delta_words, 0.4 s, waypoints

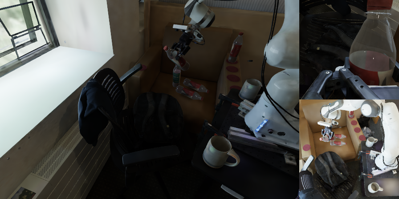R 161 505 1004, -54 70 -47, -47 21 86, 63. Camera 588, 1 65 76, 100 -1 0

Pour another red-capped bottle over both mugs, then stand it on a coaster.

R left 166 up 6 away 75 cw 12 tipleft 28 close 40
